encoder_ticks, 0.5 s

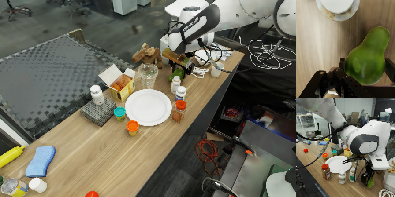R joints -8 37 -14 -104 11 140 61, 610 -240 34, 1 0 -100, 100 -1 1, 62. Camera 285 415 644, 42 -51 -75, -77 -64 0
1951,2468,1886,867,2172,3636,2747,62

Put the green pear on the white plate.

1968,2406,1869,869,2150,3565,2764,21
